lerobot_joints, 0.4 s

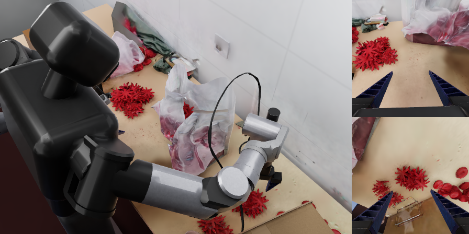R joints -61 -50 45 -66 -67 89 -110, 444 -314 107, 0 0 -100, 70 -71 0, 103. L joints 50 19 -12 -140 11 28 93, 231 220 97, 78 -13 -61, -16 -99 1, 103. Camera -114 -619 1141, 40 52 -75, 80 -61 0
{"right_j1.pos": -60.5, "right_j2.pos": -50.1, "right_j3.pos": 45.2, "right_j4.pos": -66.3, "right_j5.pos": -67.0, "right_j6.pos": 88.9, "right_j7.pos": -110.1, "right_grip.pos": 100, "left_j1.pos": 50.3, "left_j2.pos": 18.6, "left_j3.pos": -12.0, "left_j4.pos": -139.9, "left_j5.pos": 11.2, "left_j6.pos": 28.2, "left_j7.pos": 93.2, "left_grip.pos": 100}

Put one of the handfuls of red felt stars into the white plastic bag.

{"right_j1.pos": -59.4, "right_j2.pos": -48.6, "right_j3.pos": 45.8, "right_j4.pos": -62.2, "right_j5.pos": -66.3, "right_j6.pos": 85.9, "right_j7.pos": -112.7, "right_grip.pos": 100, "left_j1.pos": 50.3, "left_j2.pos": 18.6, "left_j3.pos": -12.0, "left_j4.pos": -139.9, "left_j5.pos": 11.2, "left_j6.pos": 28.2, "left_j7.pos": 93.2, "left_grip.pos": 100}
